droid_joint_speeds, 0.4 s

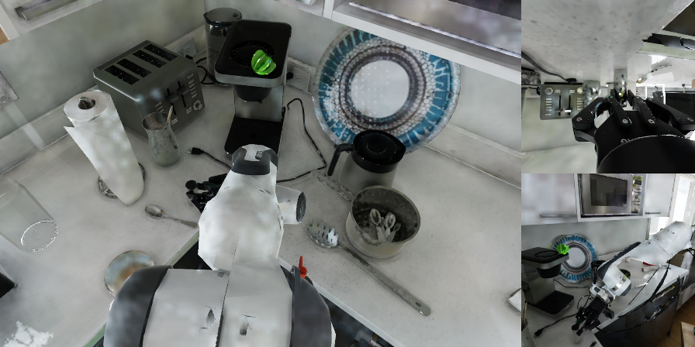R joints -8 22 13 -118 87 125 -136, 626 223 58, 27 88 -40, -96 30 1, 33. Camera 119 -63 823, 62 12 -78, 18 -98 0

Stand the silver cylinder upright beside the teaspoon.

[0.00, -0.02, -0.01, -0.01, -0.02, -0.02, 0.01, 0.34]
